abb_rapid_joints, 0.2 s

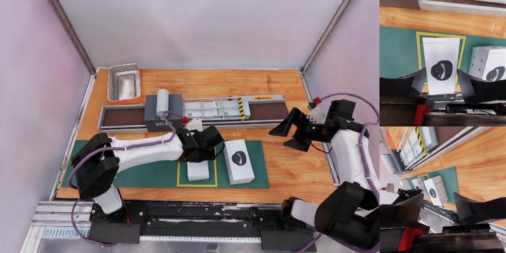R joints -20 72 55 -49 -40 8, 264 -282 156, 50 50 -71, -16 -75 -64, 85. L joints -60 97 65 -39 -24 -62, 216 19 74, 50 -5 -87, 9 -99 11, 85. Camera -111 20 855, 50 4 -86, 5 -100 -2
T_ROB_R: MoveAbsJ [-20.3,72.2,54.6,-49.1,-39.7,8.2], vmax, fine, tool0;
T_ROB_R: g_MoveTo 85.0;
T_ROB_L: MoveAbsJ [-59.7,96.8,65.4,-39.3,-24.3,-62.2], vmax, fine, tool0;
T_ROB_L: g_MoveTo 85.0;

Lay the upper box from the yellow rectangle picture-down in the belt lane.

T_ROB_R: g_MoveTo 85.8;
T_ROB_L: MoveAbsJ [-60.9,102.6,71.0,-47.8,-28.0,-62.1], vmax, fine, tool0;
T_ROB_L: g_MoveTo 83.5;
